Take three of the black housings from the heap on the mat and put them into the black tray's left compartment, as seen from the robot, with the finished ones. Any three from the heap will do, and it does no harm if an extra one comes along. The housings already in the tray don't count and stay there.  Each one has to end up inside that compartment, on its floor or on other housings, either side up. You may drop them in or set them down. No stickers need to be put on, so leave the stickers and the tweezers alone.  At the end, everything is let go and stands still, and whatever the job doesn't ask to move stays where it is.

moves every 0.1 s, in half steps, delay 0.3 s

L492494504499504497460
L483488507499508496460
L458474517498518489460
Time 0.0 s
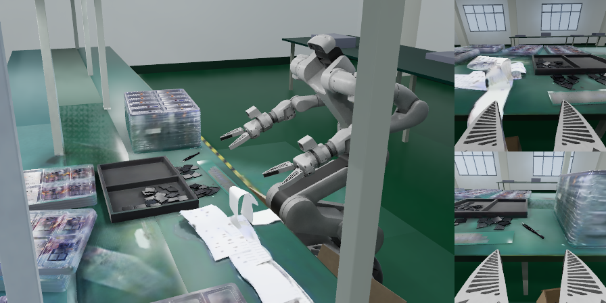C520 R498686783413540471468499595119e655629816 L541681658412537469466500594119e694628710

L440466525497526484473
L423458532495530485482
L415458531495532485500
L413464530490534481500e316608266
L404466530487538478500e284540232
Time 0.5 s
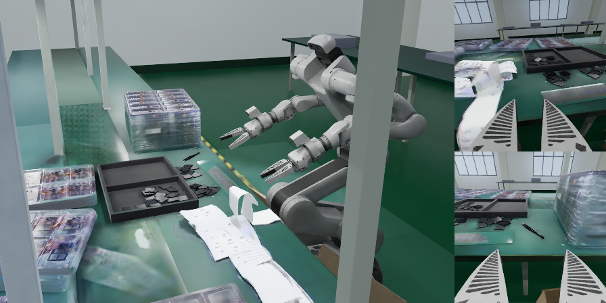C520 R498686783413540471468499595119e655629816 L534678661413546480479502598049e688640699

L397470527484544473500e268466211
L388468524479550469500e260388202
L380466515476554466500e253322216
L376468502473554463500e255270251
L375472475472546467500e270252312
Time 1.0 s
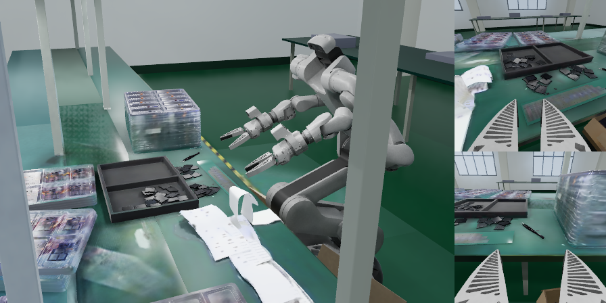C520 R498686783413540471468499595119e655629816 L520676671415553497496500600047e667655665

L376474454472536471500e292284381
L380480455478532473500e306350437
L379484470483532475500e308392472
L377494482485536476500e314402491
L381498500488538479500e323400509
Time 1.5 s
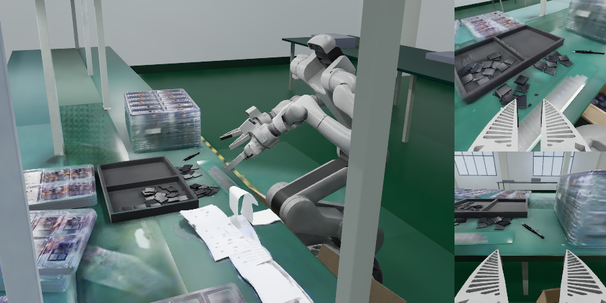C520 R498686783413540471468499595119e655629816 L498678684434571523536504593047e621627626

L393506508490536480500e344398521
L404514513492536482500e358402534
L420508510493530489500e391420538
L438504508496522492500e419442537
L459498507499512497500
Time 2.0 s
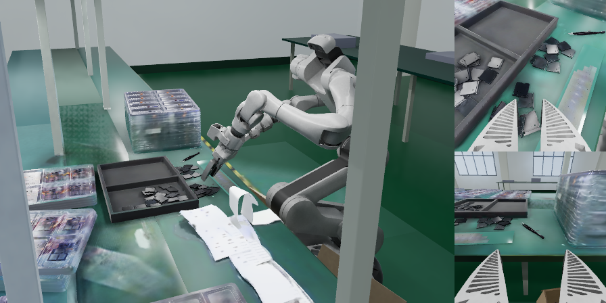C520 R498686783413540471468499595119e655629816 L481686684456584531558500581047e590611624

L476498506498508499500
L492502504
L495498502
hold
hold
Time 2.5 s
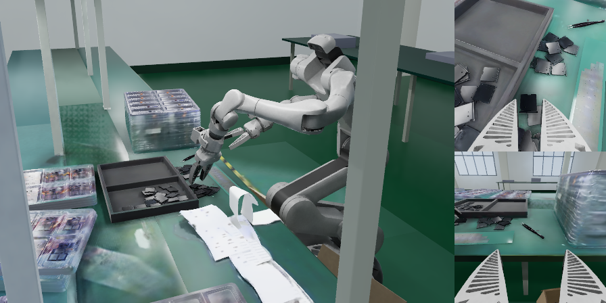C520 R498686783413540471468499595119e655629816 L470691686469588535572498570047e572599631

hold
L496510499
L494518498
L497520501
L501518503
L500516500
L501514498
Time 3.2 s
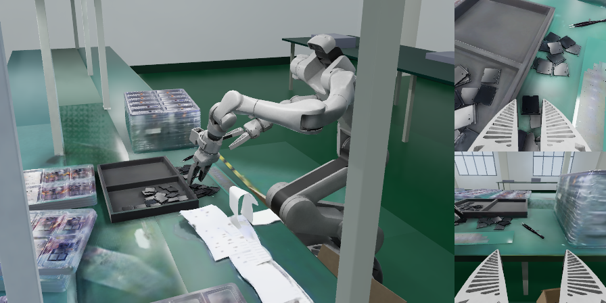C520 R498686783413540471468499595119e655629816 L468692686468588535572498569047e571600632

L501508498
L501504498
L499504497
L499504497
L501504498
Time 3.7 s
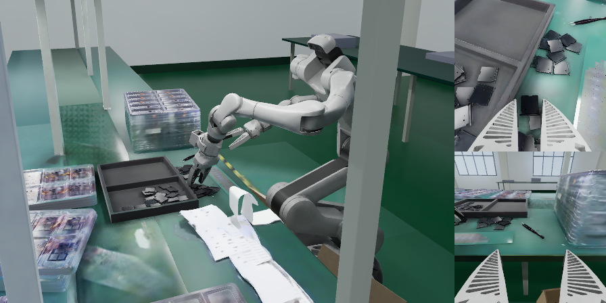C520 R498686783413540471468499595119e655629816 L468695686469588535572498569047e570601632

hold
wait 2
L500500500502500501460
L500500500502500501460
L500500500500500500468
L499498502500500500468
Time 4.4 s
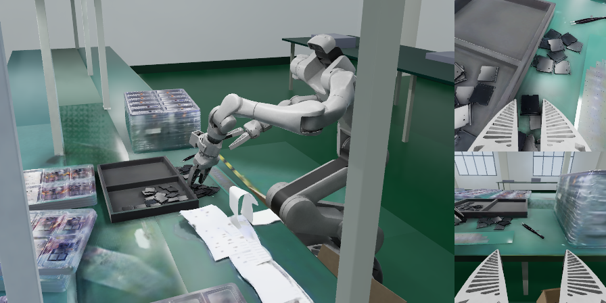C520 R498686783413540471468499595119e655629816 L468695686469588535572498569040e570601632

L499498502500500500468
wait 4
L500484500
L500468500
L494434498
L489406496499498497490
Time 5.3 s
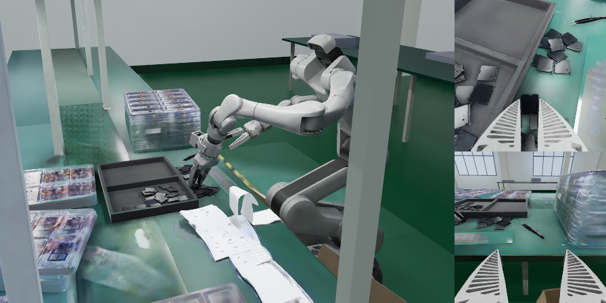C520 R498686783413540471468499595119e655629816 L468695686469588535572498569033e570600632

L451410489498496499490
L421428484498494499490
L407484482497494501490
L402524484497496501490
L429552490
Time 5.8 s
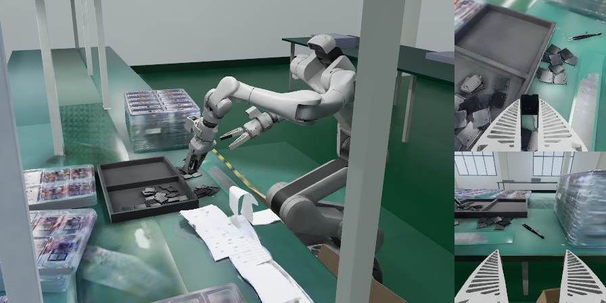C520 R498686783413540471468499595119e655629816 L463679684469589534570497571033e566592635

L448548498498498499490
L470540500
L487534502
L498520499
L503512499
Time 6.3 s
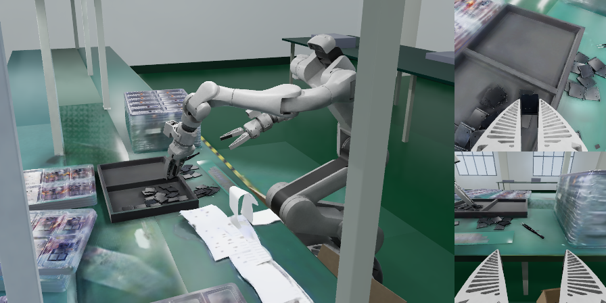C520 R498686783413540471468499595119e655629816 L444685680468590531567499574033e553590649

L503506499
L503506499
L503506497
L503506497
L503504497
L501502498
hold
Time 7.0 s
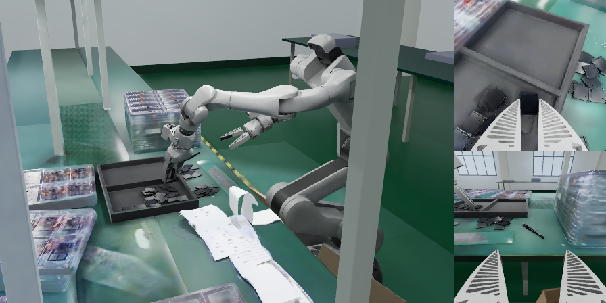C520 R498686783413540471468499595119e655629816 L443687681468590531568499574033e551591652

hold
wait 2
L502498501500500500520
L500494500500500500520
L506488500498498499519
L513482500497498497505
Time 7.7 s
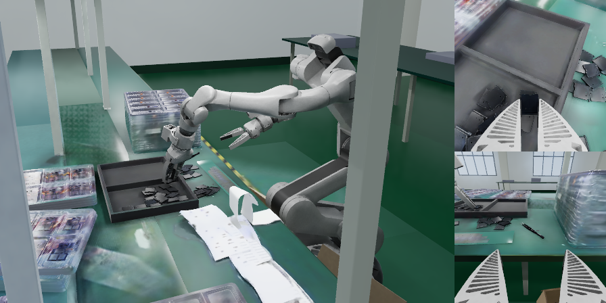C520 R498686783413540471468499595119e655629816 L443688680468590531568499574033e551592652

L537468505495496496500
L561458509494494494500
L580470507492494493500
L588488508493494491500
L591516507491494490500
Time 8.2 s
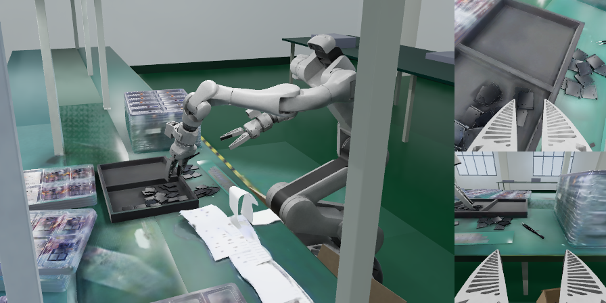C520 R498686783413540471468499595119e655629816 L449684682471591528567498575052e553590649

L587532506491492490500
L569538503493494491500
L543528494493494495500
L523520495494496498500
L513516494
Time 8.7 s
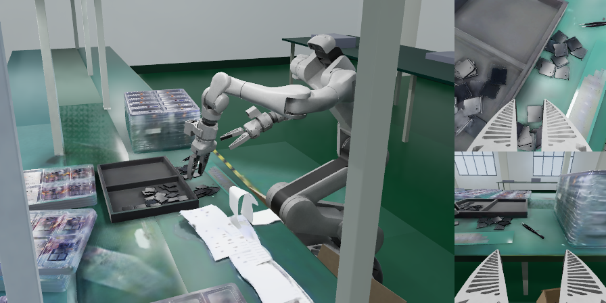C520 R498686783413540471468499595119e655629816 L470687686477595521563498578052e560589641

L506506496e501484503
L505502498e499484502
L491486497
L494490498
L496492501
